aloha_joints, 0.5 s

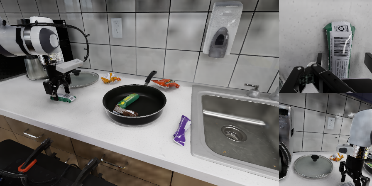R joints 17 18 9 -137 -5 153 -69, 438 229 23, -2 -1 -100, -99 -13 2, 75. Camera 9 -335 362, 83 30 -47, 34 -94 1
[0.303, 0.306, 0.165, -2.395, -0.093, 2.667, -1.198, 0.86]

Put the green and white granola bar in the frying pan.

[0.305, 0.323, 0.162, -2.393, -0.096, 2.704, -1.194, 0.86]
